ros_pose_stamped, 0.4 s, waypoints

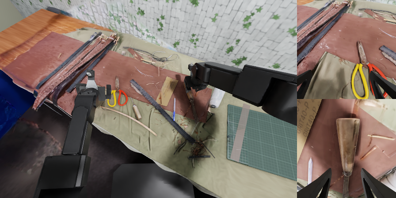R 619 -217 58, 0 0 -100, 12 -99 0, 52. L 598 270 135, 82 9 -56, 2 -99 -13, 99. Base. Camera 216 25 665, 50 0 -86, -2 -100 0
right_pose: {position: {x: 0.6193, y: -0.2172, z: 0.0575}, orientation: {x: -0.998, y: -0.059, z: 0.001, w: 0.002}}
right_gripper: {position: 0.0515}
left_pose: {position: {x: 0.5983, y: 0.2705, z: 0.1350}, orientation: {x: -0.883, y: 0.022, z: -0.465, w: 0.065}}
left_gripper: {position: 0.0994}
base: {forward: 0.0000, left: 0.0000, turn_left: 0.000}

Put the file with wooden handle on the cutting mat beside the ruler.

right_pose: {position: {x: 0.6271, y: -0.2182, z: 0.0509}, orientation: {x: -0.998, y: -0.066, z: -0.010, w: 0.004}}
right_gripper: {position: 0.0518}
